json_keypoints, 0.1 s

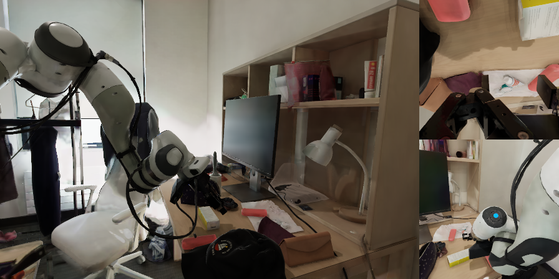R 680 89 94, 57 -27 -78, 46 89 3, 60. Camera 243 -501 432, 54 83 -12, 84 -54 1
{"arm": {"points": [612.0, 120.9, 186.6, 662.3, 53.0, 92.5, 698.7, 124.1, 94.7]}}

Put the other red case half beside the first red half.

{"arm": {"points": [664.4, 138.0, 179.1, 711.8, 68.1, 85.0, 750.6, 137.9, 86.6]}}
